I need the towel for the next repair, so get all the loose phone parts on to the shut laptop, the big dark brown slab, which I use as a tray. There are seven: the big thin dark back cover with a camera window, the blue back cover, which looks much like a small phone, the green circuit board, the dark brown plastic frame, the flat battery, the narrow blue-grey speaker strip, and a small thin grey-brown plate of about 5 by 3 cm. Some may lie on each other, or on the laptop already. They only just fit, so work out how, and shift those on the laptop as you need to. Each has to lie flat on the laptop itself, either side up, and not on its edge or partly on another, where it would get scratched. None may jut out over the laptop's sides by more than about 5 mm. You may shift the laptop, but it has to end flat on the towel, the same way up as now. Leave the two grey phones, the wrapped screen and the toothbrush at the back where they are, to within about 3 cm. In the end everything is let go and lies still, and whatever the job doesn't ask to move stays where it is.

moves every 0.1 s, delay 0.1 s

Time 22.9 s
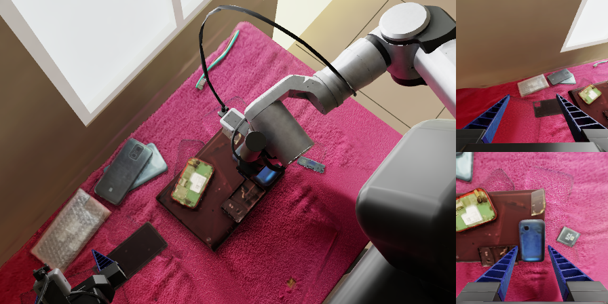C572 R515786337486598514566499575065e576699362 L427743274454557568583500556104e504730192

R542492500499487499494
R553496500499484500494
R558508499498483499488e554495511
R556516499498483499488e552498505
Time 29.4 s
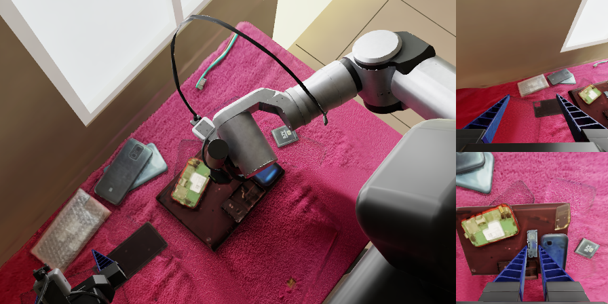C572 R500789333487598514567498574026e564705352 L427743274454557568583500556104e504730192

R511484509499505501500
R523485518499510501500
R540491530499516500522
R550496535499519500522
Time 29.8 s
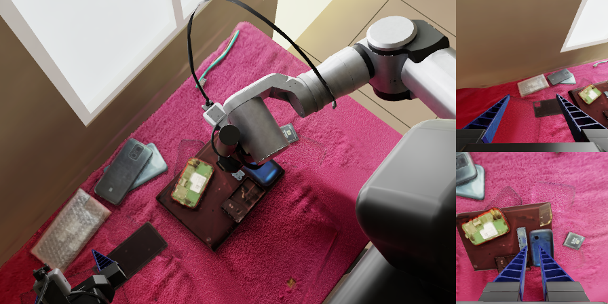C572 R507783339488598514575500566030e571703357 L427743274454557568583500556104e504730192

R555506539499521499535
R553512537498520500525e556505511
R536522525499514500513e539512501
R520531512500508500500
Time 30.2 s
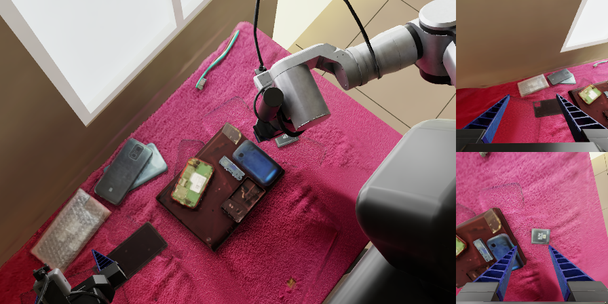C572 R528786354493599516591500543068e591703364 L427743274454557568583500556104e504730192

R507522503499503500500
R504512501
R499503500
hold
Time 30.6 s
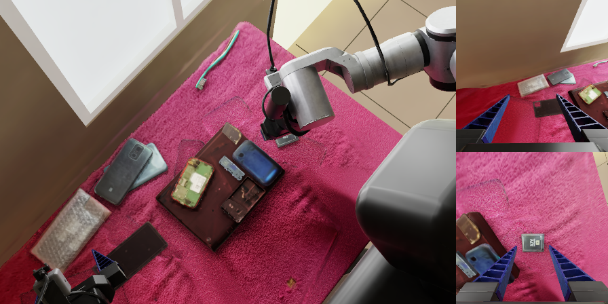C572 R531794356493599515592500538069e595706363 L427743274454557568583500556104e504730192

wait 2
R500502500
R500504500
R501506499
R501507500
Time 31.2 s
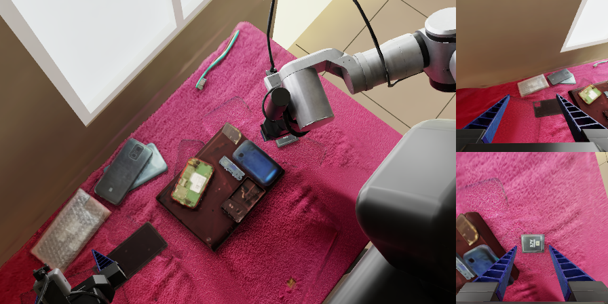C572 R531795356493599515592500538069e595707362 L427743274454557568583500556104e504730192

R500507500
R500507500
R500505499
R501503500
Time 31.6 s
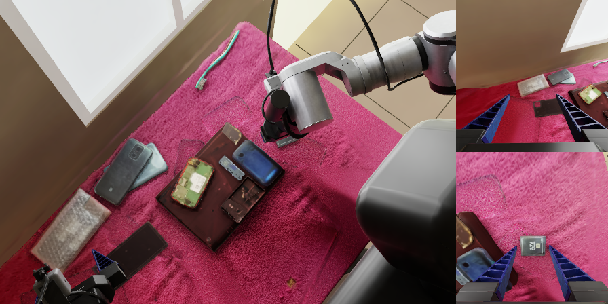C572 R531798356493599515592500538069e595708362 L427743274454557568583500556104e504730192

R500502500500500500494
R500501500500500500494
R500500500500500500488
R500500500500500500488
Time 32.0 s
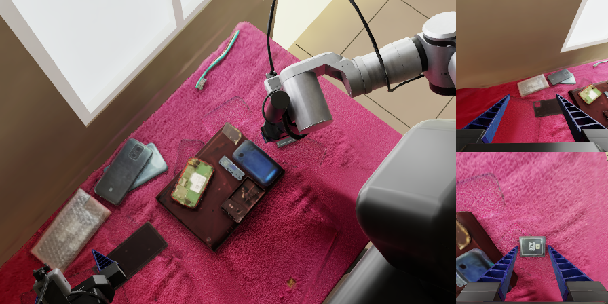C572 R532798356493599515592500538063e595708361 L427743274454557568583500556104e504730192

R500500500500500500488
R500500500500500500488
R500500500500500500488
R500500500500500500494
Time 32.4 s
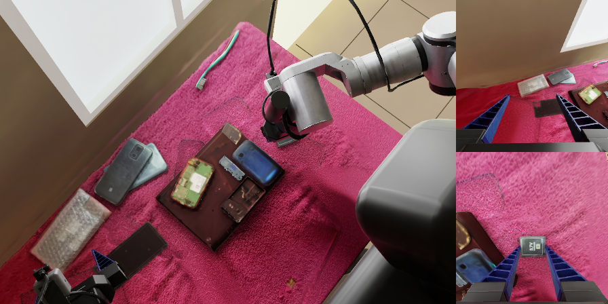C572 R532798356493599515592500538054e595708362 L427743274454557568583500556104e504730192

R500493500500500500494
R500486500500500500494
R495475500501499501504
R493468500
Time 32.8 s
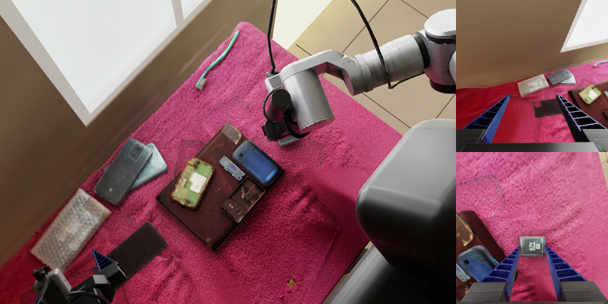C572 R532795355494599515592500538053e594707362 L427743274454557568583500556104e504730192

R475465496500493501500
R458465492501487501500
R443477489501484501500
R440491489501483501500
